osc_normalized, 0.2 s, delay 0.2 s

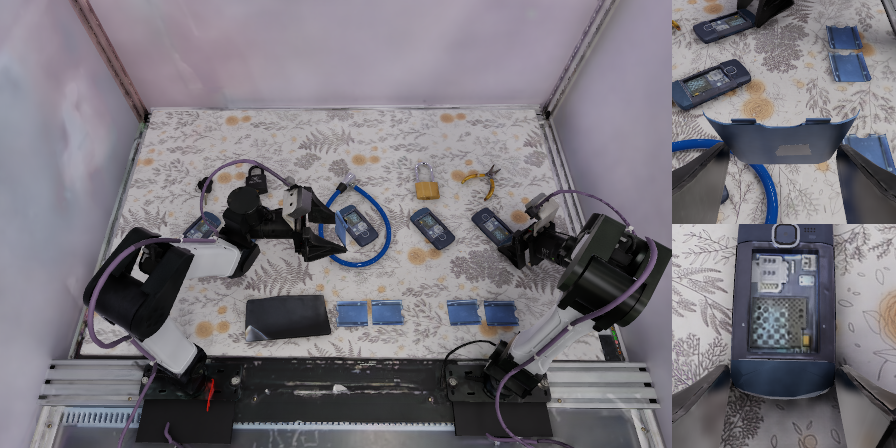R 320 -394 20, 69 53 -49, 61 -79 0, 57. L 255 4 173, 1 -100 -1, -100 -1 2, 58. Camera -176 -5 950, 50 2 -86, 1 -100 -2

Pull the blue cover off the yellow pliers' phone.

[-0.019, 0.050, 0.133, -0.053, -0.094, 0.012, -0.99, 0.000, 0.000, 0.002, -0.004, -0.003, 0.000, 0.59]
